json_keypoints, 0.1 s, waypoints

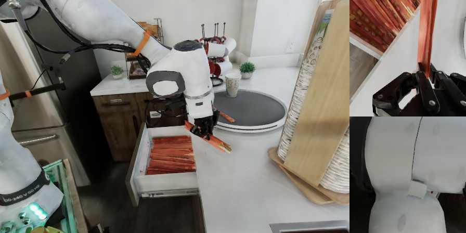R 580 -233 66, 27 3 -96, 96 4 28, 15. Camera 194 -595 456, 48 72 -50, 80 -59 -8
{"arm": {"points": [546.7, -235.9, 181.0, 562.7, -233.3, 60.8, 596.7, -231.8, 70.5]}}

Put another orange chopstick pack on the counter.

{"arm": {"points": [567.4, -276.6, 170.4, 593.6, -275.3, 52.9, 612.7, -274.4, 58.8]}}
